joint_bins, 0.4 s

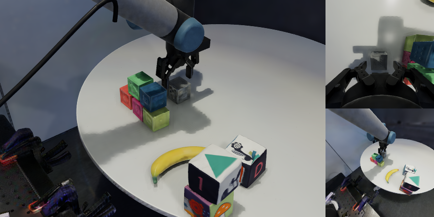R joints -184 -50 89 -128 -90 86, 682 89 63, -2 0 -100, -100 0 2, 85. Camera 40 -646 719, 49 62 -62, 78 -62 0

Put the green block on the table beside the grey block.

128 123 126 136 128 128 254
